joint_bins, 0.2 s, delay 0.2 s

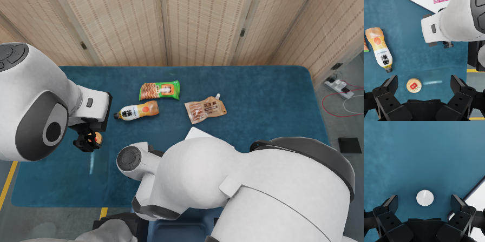R joints 35 22 19 -142 -22 162 15, 250 140 19, 0 0 -100, 22 -98 0, 85. L joints -1 -40 1 -153 -1 112 45, 332 245 317, 0 -3 -100, -100 0 0, 85. Camera 156 -12 867, 37 3 -93, 5 -100 -1

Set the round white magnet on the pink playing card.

128 128 128 128 128 128 128 180 128 128 128 128 128 128 128 255
